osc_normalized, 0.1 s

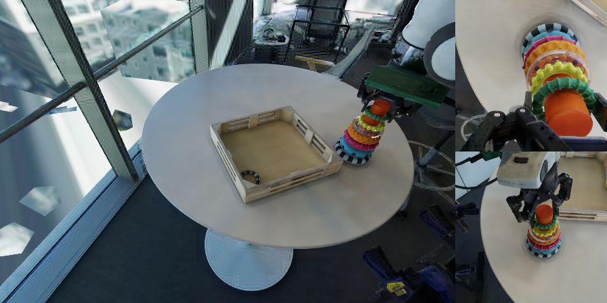R 527 -78 163, 11 -15 -98, 91 41 4, 63. Camera 271 523 549, 60 -34 -72, -48 -88 1

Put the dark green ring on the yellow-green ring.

[0.000, -0.001, 0.012, -0.007, 0.003, -0.007, 0.34]
